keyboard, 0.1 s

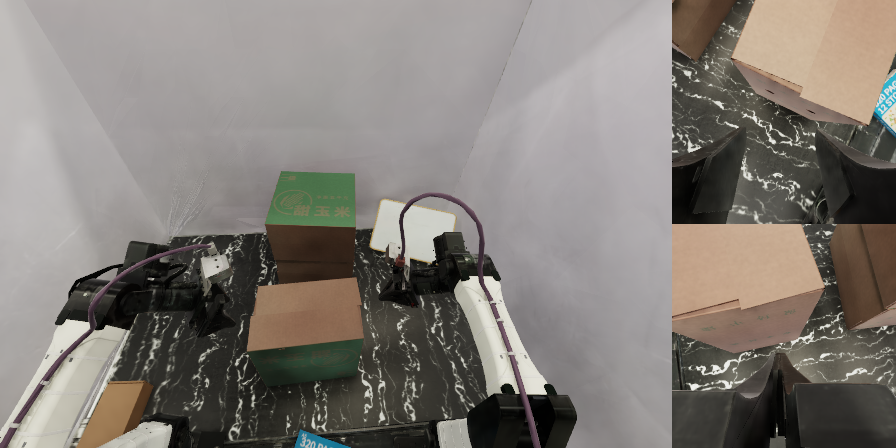R 122 603 358, -87 46 17, 18 -2 98, 0. L -234 577 303, 70 62 34, 48 -7 -87, 62. Camera 867, 1 71 71, 100 -1 0

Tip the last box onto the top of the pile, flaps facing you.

R> a1 f10 q2 L> a2 f14 w2 e2 l1 z14
